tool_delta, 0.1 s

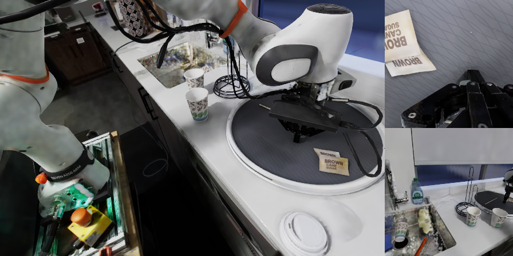R 243 452 391, 5 100 1, -81 3 59, 0. Camera 676, -11 67 73, 99 16 0

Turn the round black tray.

R510524506496505501501
